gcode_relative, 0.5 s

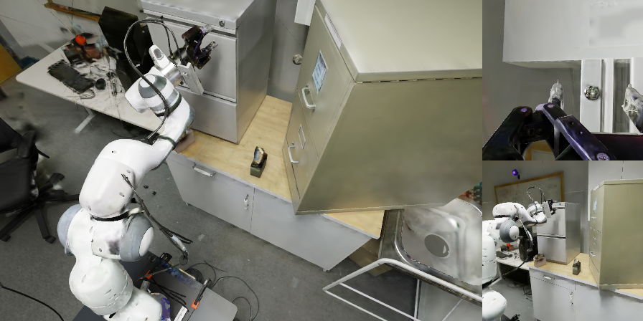R 770 132 656, 91 -29 29, 31 3 -95, 60. Camera 108 -355 1104, 50 28 -82, 50 -87 0

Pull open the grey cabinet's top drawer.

G91 G1 X28.0 Y3.0 Z-0.3 A0.0 B0.0 C0.0 S59.8
